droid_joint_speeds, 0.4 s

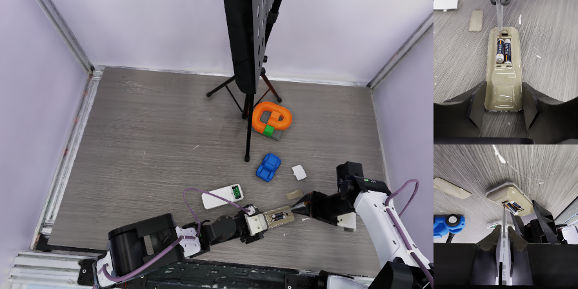R joints -6 85 50 -63 -21 95, 217 -234 72, -8 36 -93, -97 18 15, 10. L joints -66 119 40 63 3 1, 182 -137 18, 33 -90 -28, -94 -34 0, 49. Camera 61 6 892, 40 2 -92, 7 -100 1

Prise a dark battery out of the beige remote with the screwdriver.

[-0.17, 0.19, 0.04, -0.04, -0.17, -0.21, 1.00, 0.00, 0.00, 0.00, 0.00, 0.00, 0.00, 0.91]
